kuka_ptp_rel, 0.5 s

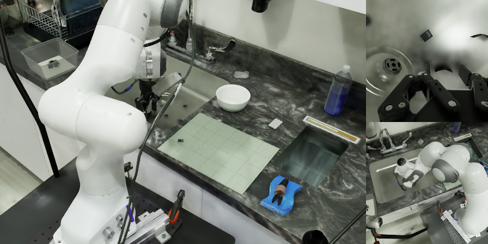R joints 10 45 16 -114 -24 155 -46, 510 273 -133, -3 1 -100, -100 2 3, 57. Camera -439 -544 830, 64 44 -63, 57 -82 1

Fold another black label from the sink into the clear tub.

PTP_REL {A1 -0.02, A2 0.08, A3 0.06, A4 0.07, A5 -0.11, A6 -0.03, A7 0.10}
GRIP(56.2)
